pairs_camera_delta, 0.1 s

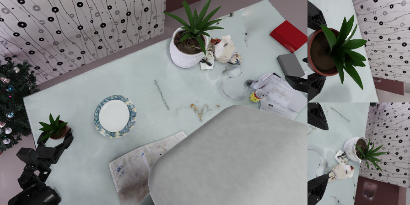R 451 -114 559, -52 -41 75, 77 -61 20, 92. L -430 119 802, 8 -72 69, 100 8 -3, 78. Camera 858, 0 -31 -95

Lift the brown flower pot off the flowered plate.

L: position x=+0 y=+1 z=+7 rotation rx=+0.1 ry=-0.1 rz=+0.0 grip=-36
